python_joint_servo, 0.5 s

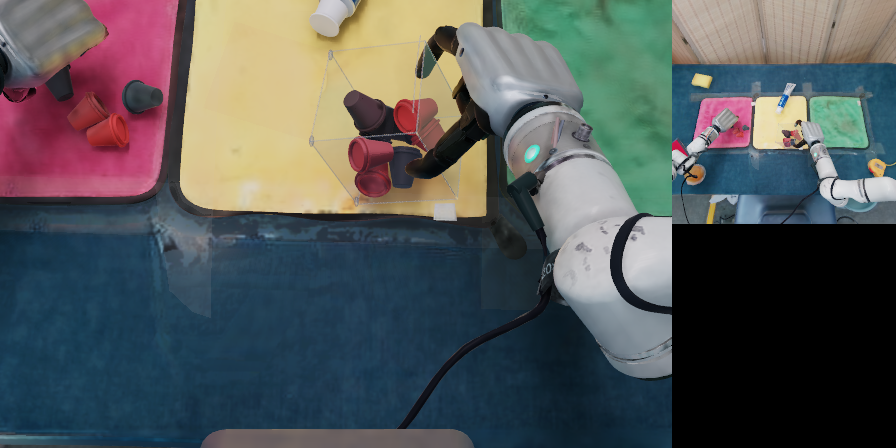R joints 58 -92 22 -105 -11 72 -41, 432 -68 111, 8 68 -73, 99 -11 0, 82, tips -13 80 140, -19 147 150, -26 80 94, -40 82 78, -56 82 70. L joints -50 -92 -9 -45 95 33 12, 533 260 28, 10 10 -99, 72 -69 0, 42, tips 13 93 127, 31 128 146, 28 79 83, 42 83 73, 66 79 80. Camera -7 1 851, 43 0 -90, 0 -100 0
right.servo_j([1.018, -1.603, 0.376, -1.840, -0.184, 1.249, -0.716])
right.gripper.move(0.082)
right.move_thumb(-0.013, 0.080, 0.140)
right.move_index(-0.019, 0.147, 0.150)
right.move_middle(-0.026, 0.080, 0.094)
right.move_ring(-0.040, 0.082, 0.078)
right.move_little(-0.056, 0.082, 0.070)
left.servo_j([-0.864, -1.603, -0.155, -0.790, 1.658, 0.569, 0.214])
left.gripper.move(0.042)
left.move_thumb(0.013, 0.093, 0.127)
left.move_index(0.031, 0.128, 0.146)
left.move_middle(0.028, 0.079, 0.083)
left.move_ring(0.042, 0.083, 0.073)
left.move_little(0.066, 0.079, 0.080)

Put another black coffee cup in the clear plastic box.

right.gripper.move(0.070)
right.move_thumb(-0.013, 0.080, 0.141)
left.servo_j([-0.871, -1.656, -0.133, -0.713, 1.681, 0.589, 0.182])
left.gripper.move(0.000)
left.move_thumb(0.012, 0.096, 0.122)
left.move_index(0.031, 0.120, 0.144)
